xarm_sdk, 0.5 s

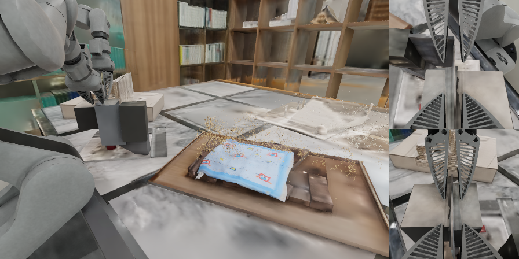R 264 212 220, 34 61 -71, 87 -49 0, 27. L 305 285 218, -23 -41 -88, -87 49 0, 26. Camera 62 -642 433, 57 72 -39, 78 -62 0
right.set_servo_cartesian([264.0, 212.4, 219.7, -179.9, -44.7, 60.6])
right.set_gripper_position(190)
left.set_servo_cartesian([305.0, 285.1, 217.8, 179.8, -28.1, -118.9])
left.set_gripper_position(187)

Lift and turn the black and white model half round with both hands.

right.set_servo_cartesian([264.1, 212.1, 220.4, -179.9, -44.7, 60.3])
right.set_gripper_position(215)
left.set_servo_cartesian([305.4, 284.5, 219.8, 179.7, -28.3, -118.9])
left.set_gripper_position(212)
